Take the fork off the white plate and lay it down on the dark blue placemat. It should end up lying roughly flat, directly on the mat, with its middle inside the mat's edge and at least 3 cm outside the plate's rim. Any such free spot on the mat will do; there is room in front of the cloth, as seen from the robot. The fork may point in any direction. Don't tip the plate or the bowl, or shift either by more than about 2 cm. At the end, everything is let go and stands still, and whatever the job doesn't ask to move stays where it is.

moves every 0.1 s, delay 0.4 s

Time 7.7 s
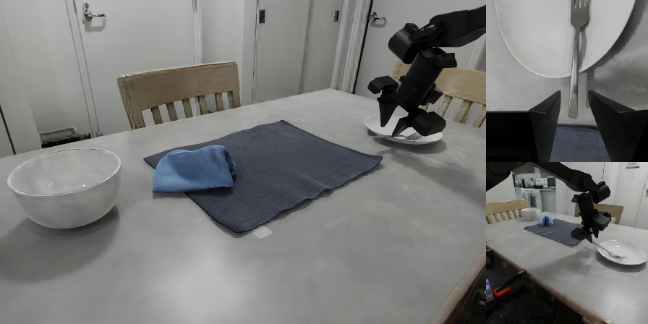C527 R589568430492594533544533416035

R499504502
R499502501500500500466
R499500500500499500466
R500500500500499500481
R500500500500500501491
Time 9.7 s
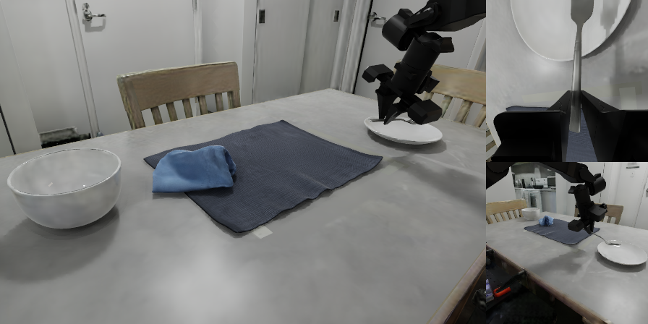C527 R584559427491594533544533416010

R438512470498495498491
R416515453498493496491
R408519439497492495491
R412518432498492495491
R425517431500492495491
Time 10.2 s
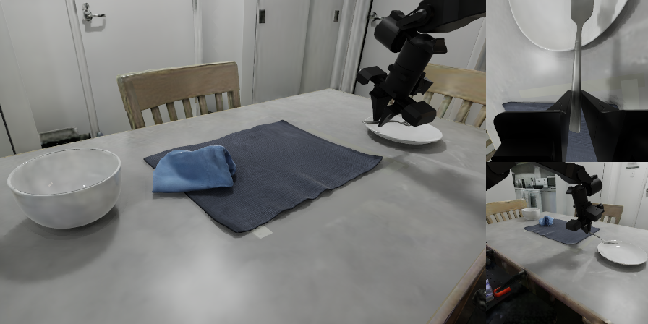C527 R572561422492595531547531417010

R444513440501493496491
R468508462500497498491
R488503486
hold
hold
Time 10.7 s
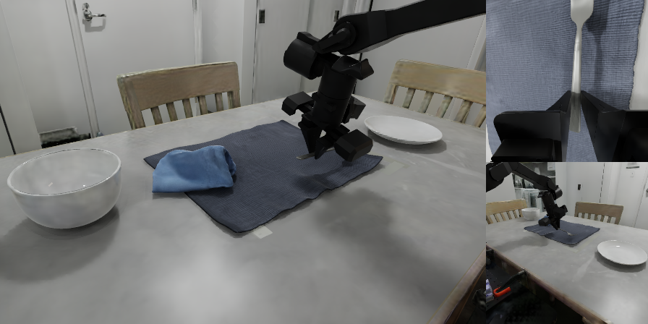C527 R532570390496596529562525425010

hold
hold
hold
hold
R500505500
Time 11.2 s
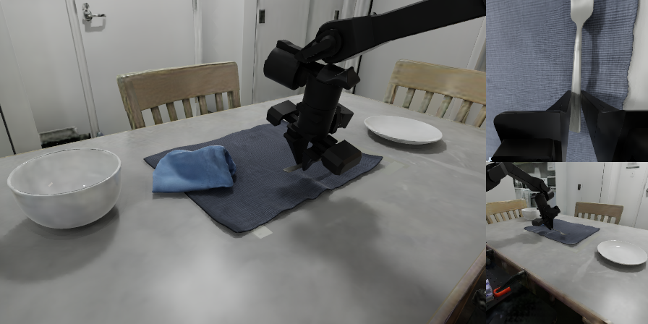C527 R529571386497596528562524425010

R500510500
R500511500
R500509500
R500506500
R500505500
R500503500
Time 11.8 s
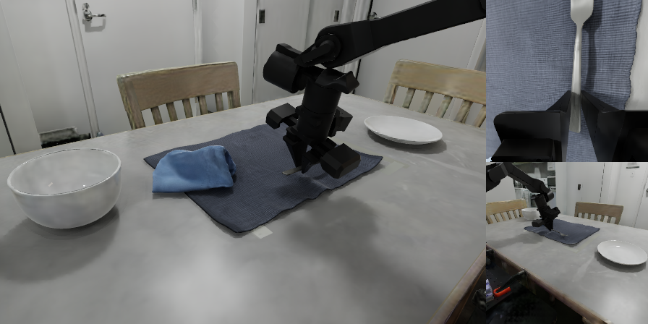C527 R529573386497596528562524425010

R500503500
R500501500500500500514
R501499499500500499513
R501497499500500499524
R500493500500500500509
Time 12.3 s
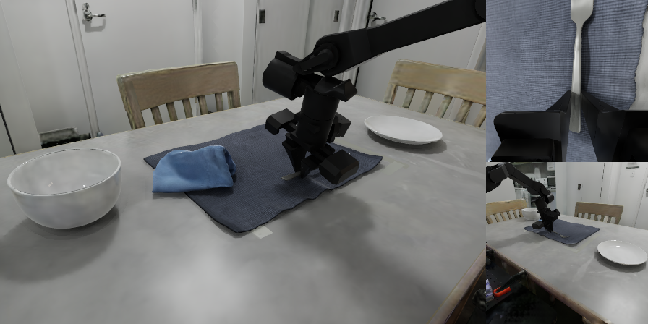C527 R529575387497596528562524425010

R500485498500500500533
R501479495500500500525
R506468489500500500540
R511459484500500501524
R513458482500500500514
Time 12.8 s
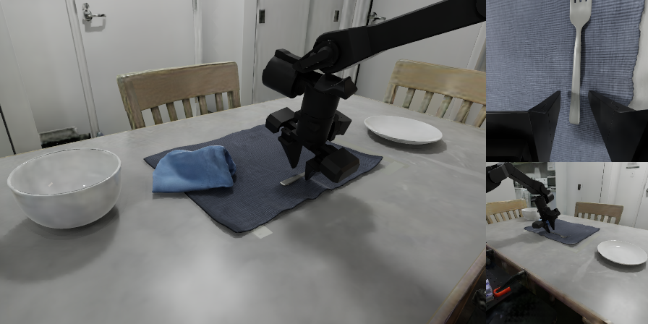C527 R529573386497596528562524425046

R512461483
R507477490
R503492497
hold
hold
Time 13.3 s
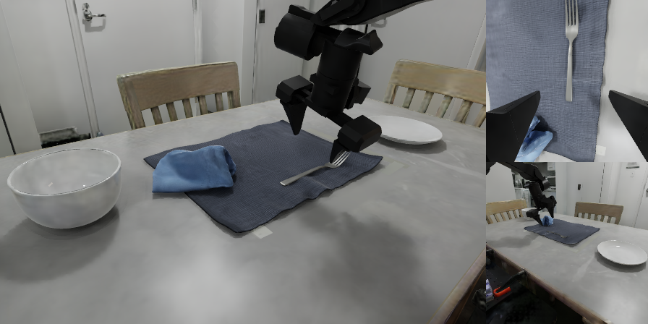C527 R533554379497596529562524426085

hold
hold
hold
hold
hold
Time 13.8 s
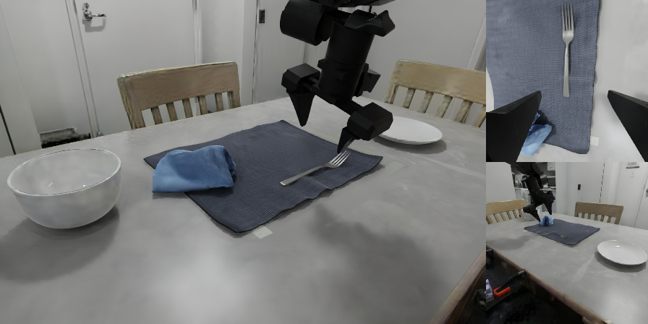C527 R534552379497596529562524425085

hold
hold
hold
hold
hold
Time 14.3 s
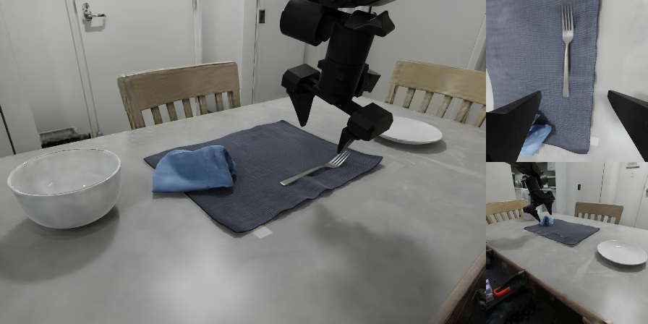C527 R534552379497596528562524425085

hold
hold
hold
hold
hold
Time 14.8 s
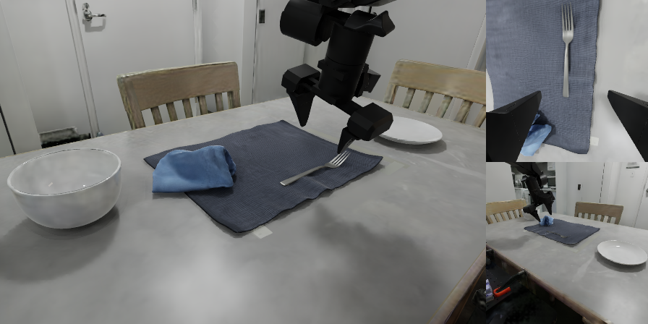C527 R534552379497596528562524425085

done
